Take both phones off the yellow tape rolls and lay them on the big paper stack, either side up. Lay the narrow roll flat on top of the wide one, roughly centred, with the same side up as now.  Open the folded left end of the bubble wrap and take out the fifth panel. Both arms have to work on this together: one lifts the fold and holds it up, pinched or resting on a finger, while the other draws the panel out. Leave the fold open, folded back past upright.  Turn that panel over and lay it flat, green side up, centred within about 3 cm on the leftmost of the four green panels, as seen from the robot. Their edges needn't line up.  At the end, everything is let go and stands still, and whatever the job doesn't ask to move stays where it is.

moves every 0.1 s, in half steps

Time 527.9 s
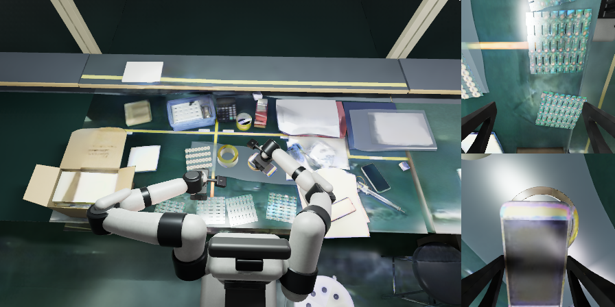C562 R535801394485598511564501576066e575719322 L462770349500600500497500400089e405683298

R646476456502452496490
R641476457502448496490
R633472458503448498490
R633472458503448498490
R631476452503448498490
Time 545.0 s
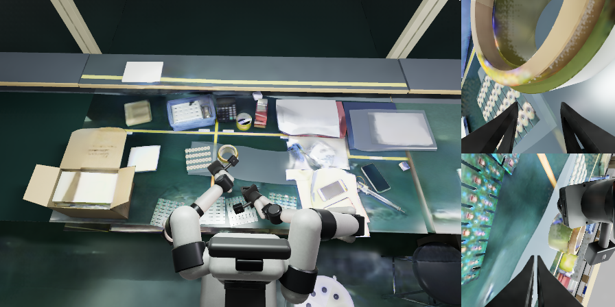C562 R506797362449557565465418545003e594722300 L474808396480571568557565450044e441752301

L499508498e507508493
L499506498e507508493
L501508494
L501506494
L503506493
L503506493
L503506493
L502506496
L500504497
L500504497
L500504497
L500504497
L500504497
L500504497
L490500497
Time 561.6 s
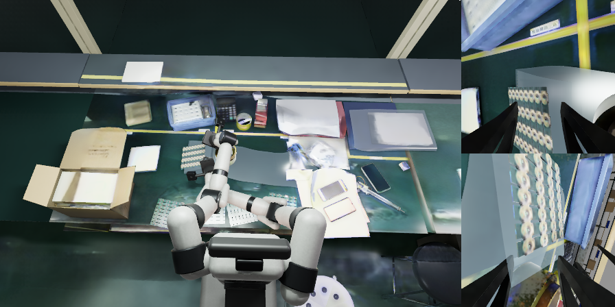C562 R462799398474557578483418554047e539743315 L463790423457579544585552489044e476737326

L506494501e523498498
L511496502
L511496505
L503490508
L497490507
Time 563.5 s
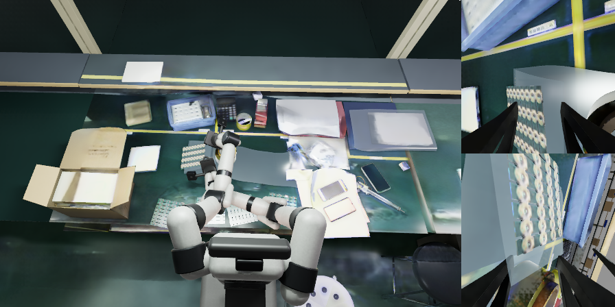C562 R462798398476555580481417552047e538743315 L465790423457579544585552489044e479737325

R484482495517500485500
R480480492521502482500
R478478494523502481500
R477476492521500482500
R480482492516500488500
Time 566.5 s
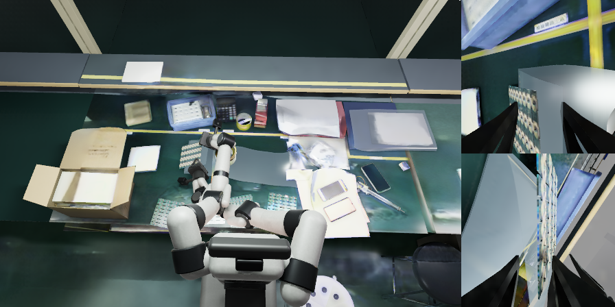C562 R451801399488538592458414530035e510737313 L459793424457579544585552489044e478738325

R500526490
R507520493
R508512497
R506510498
R506510498
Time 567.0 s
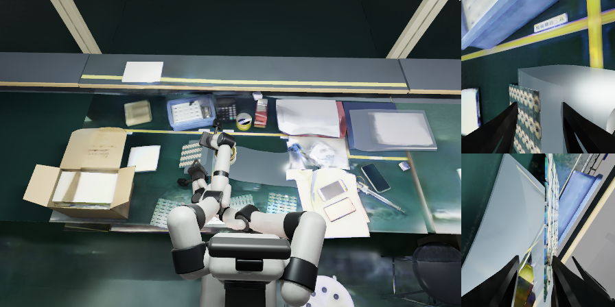C562 R451803399488537592459414529035e511741310 L459793424457579544585552489045e478738325

R505508489
R505508479
R508506477e526534471
R515508479e530542466
R513510473
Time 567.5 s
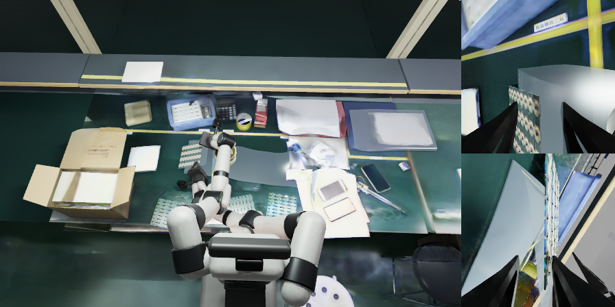C562 R451802395488538592459414530035e515745306 L459793424457579544585552489045e478738325

R506510471
R510512473
R509512471
R508512480
R507512490
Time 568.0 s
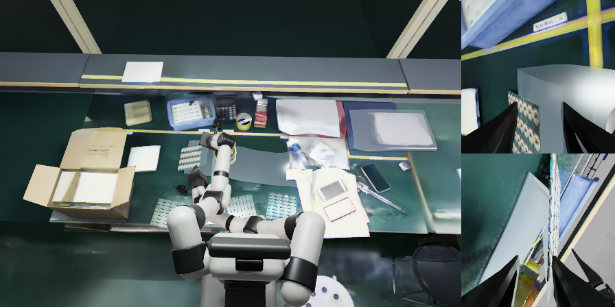C562 R451802390488538592459414530035e518749302 L459793423457579544585552489045e478738325

R502502496
R499498496
hold
hold
hold
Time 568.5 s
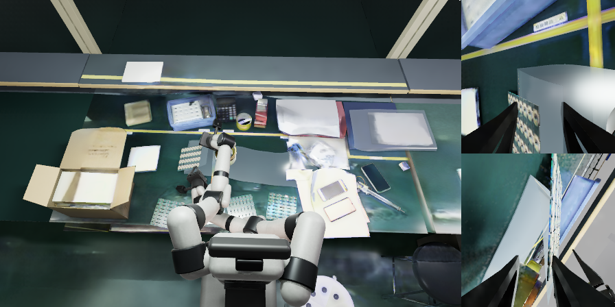C562 R451802389488539591459414531035e518749302 L459793423457579544585552489045e478738325

hold
R498494501
R496488501
R494490502
R498492504
R500494517
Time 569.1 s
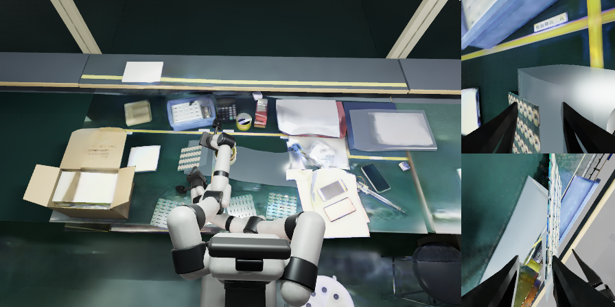C562 R451802389489540591459415532035e518749302 L459793424457579544585552489045e478738325

R501496532
R501496536
R497498530
R500504517
R503510508
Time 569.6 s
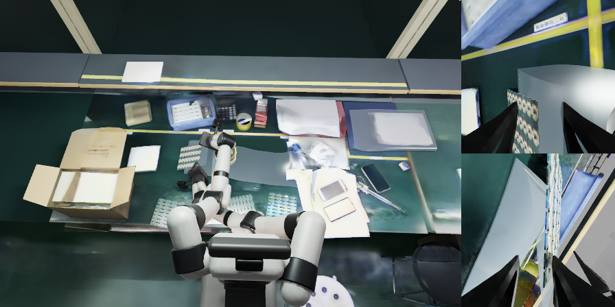C562 R452802395489539591460414531035e515746306 L459793424457579544585552489045e478738325

R502510503
R501508502
R500506500
R500506500
R502504499
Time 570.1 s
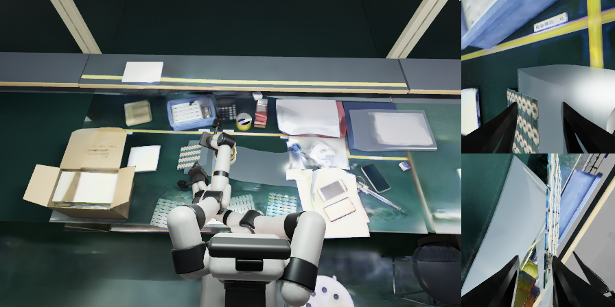C562 R452802396488538592460414531035e515745306 L459793424457579544585552489045e478738325

R502506499
R500506490
R499504481
R501506474
R503508473
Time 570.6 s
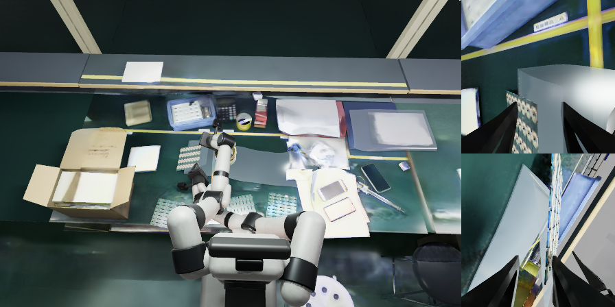C562 R451802393488538592458414530035e516747305 L459793423457579544585552489045e478738325

R503508473
R502508472
R502508479
R502508489
R502504496
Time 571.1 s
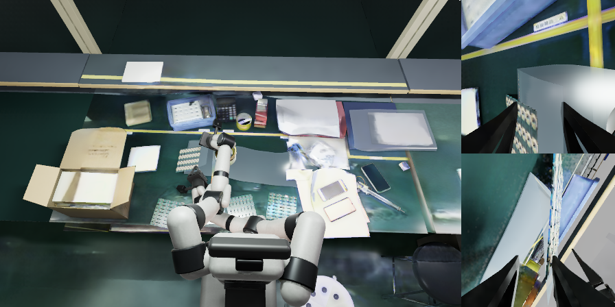C562 R451802390488538592459414530035e518749302 L459793423457579544585552489045e478738325

R502502496
R496494495
R492486496
R489482498
R487474502
R491476504
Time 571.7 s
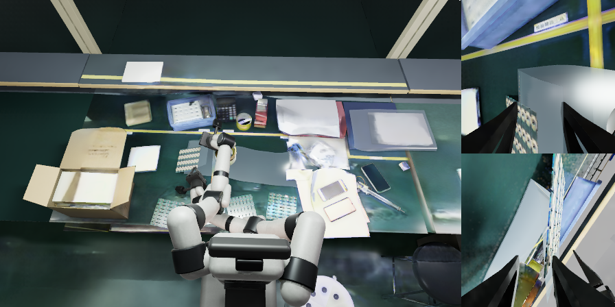C562 R450802388489541591458415533035e518749302 L459793424457579544585552489045e478738325

R493480507
R496486505
R495488504
R495488504
R495488504
R495490504
R497492502
R497492502
R498494501
hold
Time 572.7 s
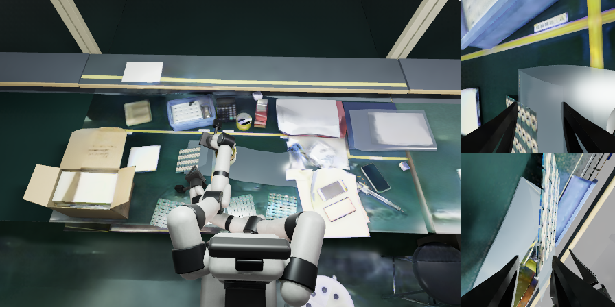C562 R450800389489540591459415532035e518749302 L459793424457579544585552489045e478738325

hold
hold
hold
R494502502496504501495
R489504505490506503495
R483502507485508506500
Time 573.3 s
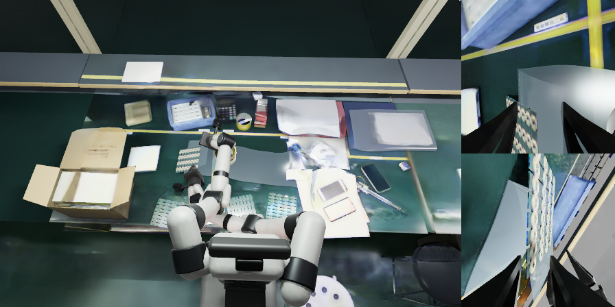C562 R448798390490542590461415535031e516747303 L459793424457579544585552489045e478738325

R485508506483510507500
R485512503485508506500
R484510502486506505500
R488506501491502504500
R492504499
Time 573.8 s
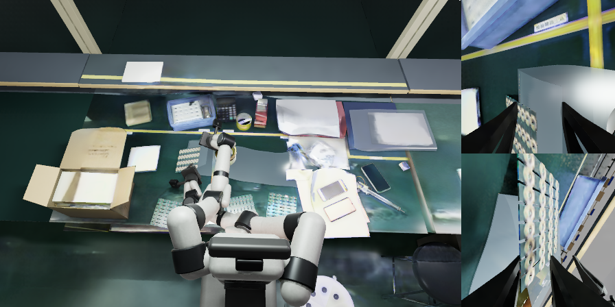C562 R446799392494550587466417545031e510743305 L459793424457579544585552489045e478738325

R492494496502498499492
R488484497504496499492
R483472500510494500484
R485468503513494498489
R488472504515494497494
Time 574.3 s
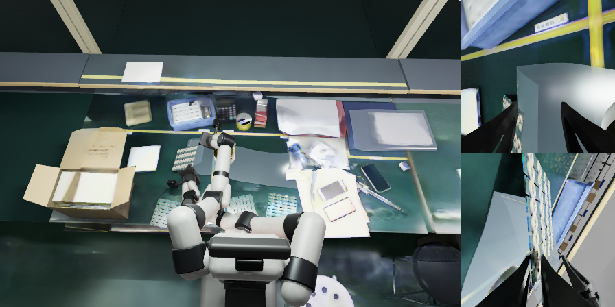C562 R442795391491545589464415539011e510743305 L459793424457579544584553489045e478738325

R489472505514492499500
R494482505507496500500e504506495
R498496501
R499506498
R500508497
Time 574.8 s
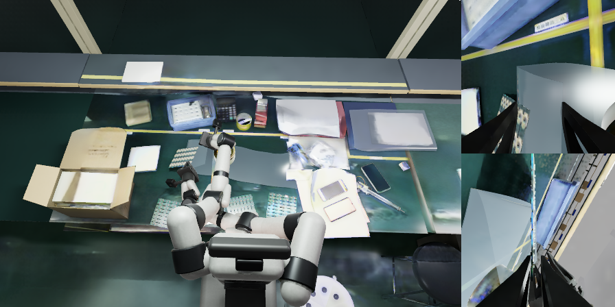C562 R441791392489539591463413533011e511744304 L459793424457579544584553489045e478738325

R499506498
R499506498
R502506499
hold
hold
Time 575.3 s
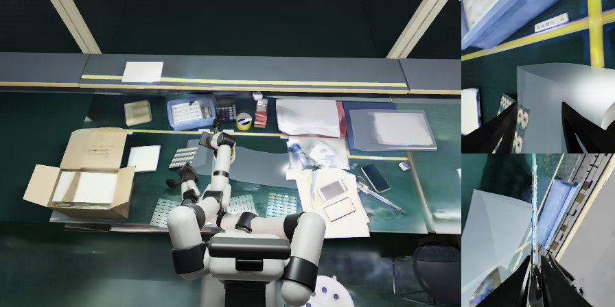C562 R441791392489540591463413533011e511744304 L459793424457579544584553489045e478738325

R500500500500500500489
R500500500500500500489
hold
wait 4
R500484480
R502470462
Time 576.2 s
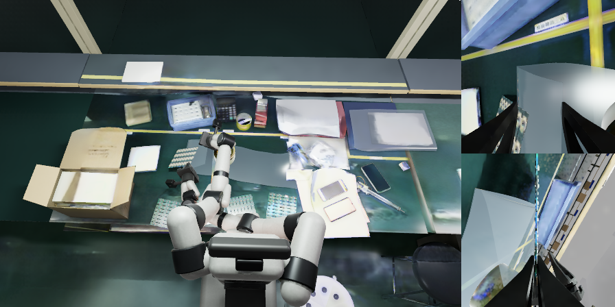C562 R441789390489540591463413534003e515746303 L459793424457579544584553489045e478738325

R515470442503480508497 L497498500
R525490460502478506497
R540502449502468506497 L494498499
R539502432499452516497 L492496496500498497500
R549492428502440523497 L490496493
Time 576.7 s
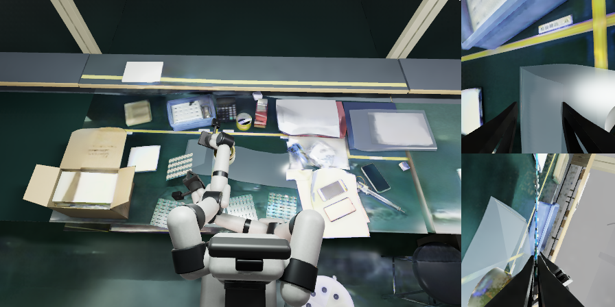C562 R445783375455535583467408521003e542754299 L458791424457578545585552491045e477739325

R561508438496444525497 L483498490498498494494
R567512446490448527497 L481500487497498492494
R556504454487454529497 L472494486499496491486
R550502464486462528497 L475492483498498487489
R540502473485470523497 L469490481496498481493
